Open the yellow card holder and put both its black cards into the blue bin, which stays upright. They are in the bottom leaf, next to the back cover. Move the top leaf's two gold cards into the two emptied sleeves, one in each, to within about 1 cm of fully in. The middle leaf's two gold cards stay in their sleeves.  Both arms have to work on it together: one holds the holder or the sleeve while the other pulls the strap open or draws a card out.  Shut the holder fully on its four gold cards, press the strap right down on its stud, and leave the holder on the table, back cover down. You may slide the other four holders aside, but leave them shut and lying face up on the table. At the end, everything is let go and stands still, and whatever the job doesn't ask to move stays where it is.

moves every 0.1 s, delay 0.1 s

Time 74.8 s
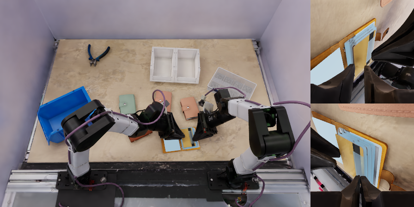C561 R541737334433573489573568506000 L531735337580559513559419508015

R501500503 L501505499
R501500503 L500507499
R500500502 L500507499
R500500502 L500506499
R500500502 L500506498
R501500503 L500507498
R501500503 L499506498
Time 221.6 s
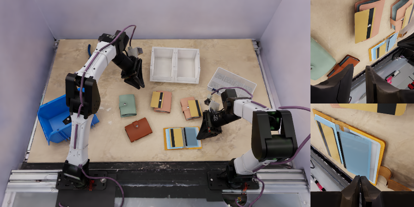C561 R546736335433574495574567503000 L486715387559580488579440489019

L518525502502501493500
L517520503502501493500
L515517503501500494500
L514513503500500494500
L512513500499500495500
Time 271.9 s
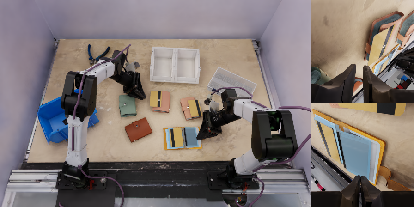C561 R546736335433574495574567503000 L488734385571571495571429500011

L510496502503502489500
L509495502502502490500
L508495501501502491500
L508494501501502492500
L508495501501501493500
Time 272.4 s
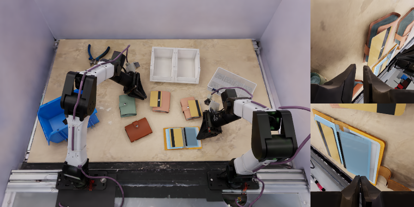C561 R546736335433574495574567503000 L489734386574568496568426499011

L507495500500501493500
L507495500500501493500
L506495499499501494500
L505497499499501496500
L503499499
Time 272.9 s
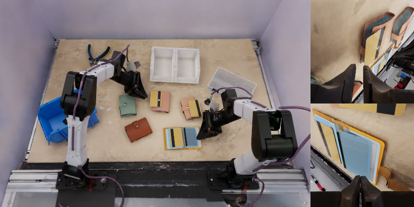C561 R546736335433574495574567503000 L490733386577564496564423497011

hold
hold
L500502500
hold
hold
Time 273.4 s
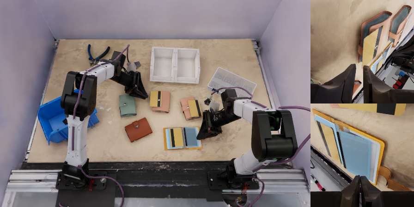C561 R546736335433574495574567503000 L491733386578563495563422497011

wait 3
L503500501500500499500
L506501501500500498500
L506501501
L509501502501501496506
L510501502501501495506
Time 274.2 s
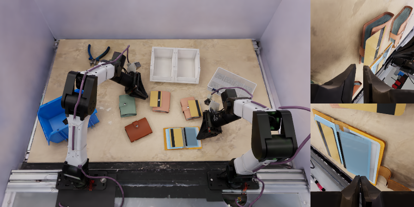C561 R546736335433574495574567503000 L491734386578562495562422498012

L510500502501501495505
L508499502501501496500
L506498501501501497500
L506497501
L505497500
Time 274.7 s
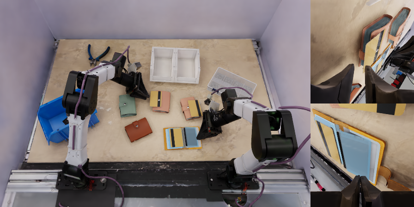C561 R546736335433574495574567503000 L492735387580560495560420498017

L505497501
L505497500
L504498500
L503499500
hold
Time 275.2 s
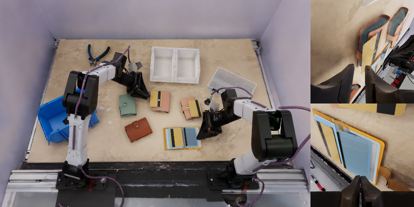C561 R546736335433574495574567503000 L493734387581559495559419497017

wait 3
L502500500
L505500499
L507500498
L509501498
L509501497500500501500
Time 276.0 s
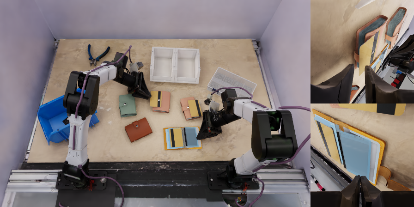C561 R546736335433574495574567503000 L494734387581559495558419497017

L508502497
L507502497500500502500
L507503497
L504503498
L501503500
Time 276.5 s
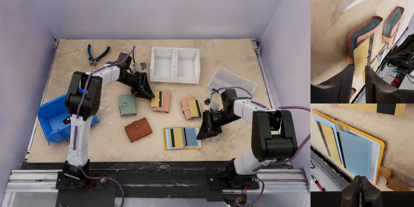C561 R546736335433574495574567503000 L498734386581558494558419496017

L498504500500499503500
L497504501500499503500
L497504501500499503500
L497504501500499503500
L497504501500499503500
L497503501
L498503500
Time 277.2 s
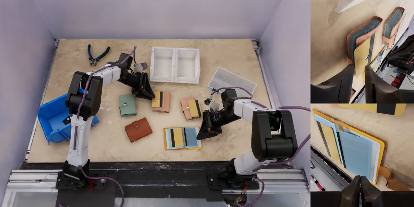C561 R546736335433574495574567503000 L499734386581559494559419496017

L498502500
hold
hold
hold
hold
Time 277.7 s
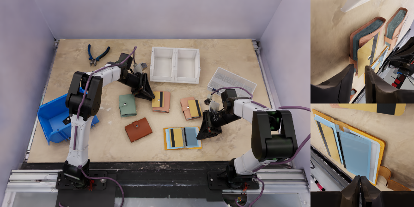C561 R546736335433574495574567503000 L498735385580560494560420497017

hold
L502499500
L503499499
L504499498501501500500
L505499497
L506499496501502499500
L507499495
L506499496
L505499497
L504499498
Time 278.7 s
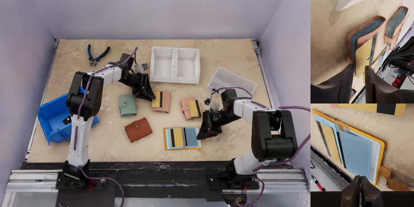C561 R546736335433574495574567503000 L499735385579560493560420496017

L503499498
L503499498
L502499498
L501499498
L500500497
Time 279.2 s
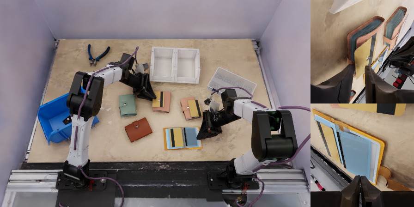C561 R546736335433574495574567503000 L500735385580560494560420495017

L500500497
L500499498
L500497499
L500497500
L500497500
L500497500
L500497500
L500497500
L500497500
L500497500
L500497500
L500497500
L500497500
L500497500
L500497500
L500498500
L500498500
L500498501500500500495
L500498501500500500495
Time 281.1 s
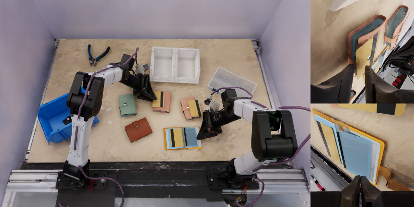C561 R546736335433574495574567503000 L500735384580560493560420496017

L500498501500500500492
L500498502501500500495
L500498502
L500498502
L500498502
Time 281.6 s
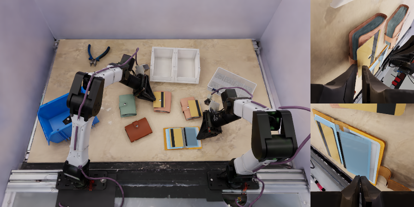C561 R546736335433574495574567503000 L500735383580560492560420496007

L500499502
L501499501
L501499501500501499500
L502497499500501497500
L503494498499502496500
L504493497499502495492
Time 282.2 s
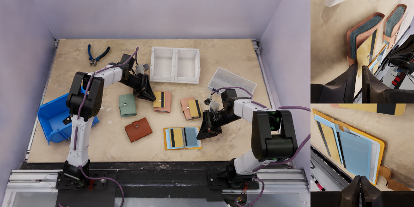C561 R546736335433574495574567503000 L500734383580559492559419496007

L504492497498502494492
L504491498497502494500
L503490498496501493500
L500489501496499494500
L497489503496498495500
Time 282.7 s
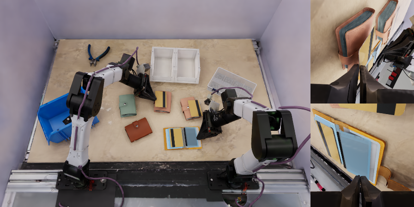C561 R546736335433574495574567503000 L502731382584553489553416497001

L495487506498497496499
L491484510500496497499
L488482513503496498499
L488483514504496498499
L491488510503497499499
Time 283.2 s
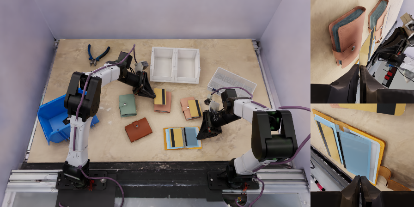C561 R546736335433574495574567503000 L500727384586550491550414499001

L495494507
L497498504
L498499504
L498499504
L498499504
L498499504
L498500503
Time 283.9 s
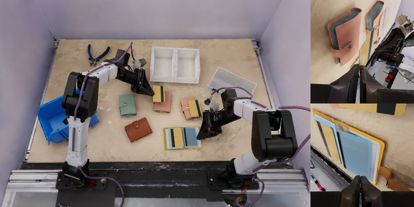C561 R546736335433574495574567503000 L499724385586550493550413498001

L498500502
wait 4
L500506498499500501499
L500512497498500503499
L499517496498501504499
L499521495497501505499
L499522495497501505499
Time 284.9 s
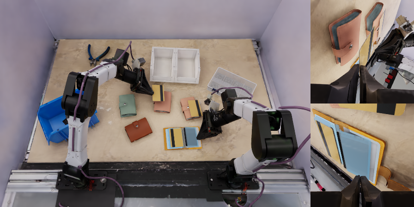C561 R546736335433574495574567503000 L498724386586550494550413498001

L499525496497501506499
L499527496498501507499
L499528496498501507499
L499529495498501507499
L498529495498501507499
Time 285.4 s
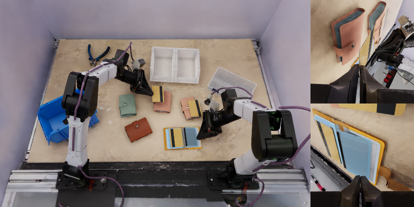C561 R546736335433574495574567503000 L498725385586551493551414500001

L498530495498501507499
L498531494498502507499
L498530494498502507499
L498528495498502506499
L498525496499501505499
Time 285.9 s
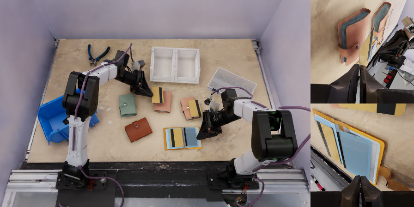C561 R546736335433574495574567503000 L497728385585553492553415501001

L499522496499501505499
L499521496500501505499
L499521496500501505499
L499520497499501504499
L500517496499501503499
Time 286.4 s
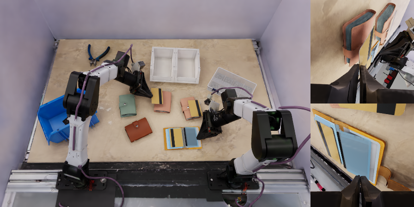C561 R546736335433574495574567503000 L497730385583555492555417502001

L501511496
L501503497
L501502497
L501502497
L501502497
L501502497
L500502497
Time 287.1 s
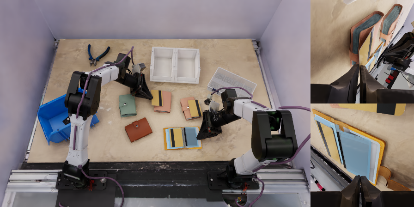C561 R546736335433574495574567503000 L497733385583556492556417501001

L498501498
L498501498
L498501498
L498501498
L498501498
L498501498
L498500499
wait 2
L499500500500500501514
L499500500500500501506
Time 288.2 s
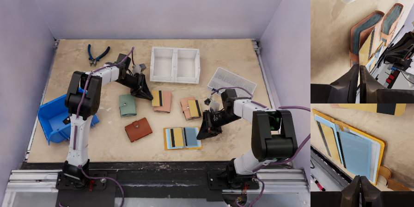C561 R546736335433574495574567503000 L497734384582556491556417501002

L499499501500500500506
L502494504502501497500
L503493505503501496506
L503493506503500497505
L503494506503500497509
